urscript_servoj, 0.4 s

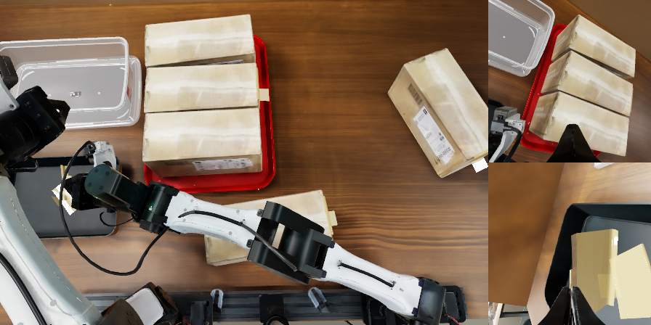R joints 68 156 129 7 -2 64, 261 436 108, 30 88 -36, 27 -44 -86, 4. L joints 35 82 97 -74 34 -1, 314 348 355, 68 -22 -70, 25 -83 50, 0. Camera 34 67 920, 30 1 -95, -4 -100 -2
servoj([1.1865, 2.7256, 2.2538, 0.1151, -0.0366, 1.1175]) # right
rq_move(246) # right
servoj([0.6106, 1.4253, 1.6991, -1.2903, 0.5853, -0.0251]) # left
rq_move(255) # left

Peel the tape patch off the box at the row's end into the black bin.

servoj([1.2056, 2.7909, 2.3301, 0.1036, 0.0064, 1.1099]) # right
rq_move(141) # right
servoj([0.6071, 1.4232, 1.6775, -1.2894, 0.5769, -0.0211]) # left
